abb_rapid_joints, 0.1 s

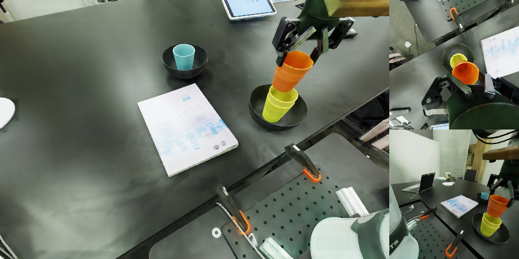R joints -16 -14 -5 -156 -3 142 3, 366 -143 199, 1 1 -100, 39 92 1, 77. Camera 132 261 473, 50 -29 -82, -47 -88 2
MoveAbsJ [-16.4,-14.5,-5.4,-156.0,-2.7,142.2,2.5], vmax, fine, tool0;
g_MoveTo 77.0;

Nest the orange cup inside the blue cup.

MoveAbsJ [-13.0,-11.8,-2.9,-148.0,-2.2,136.4,3.5], vmax, fine, tool0;
g_MoveTo 36.6;
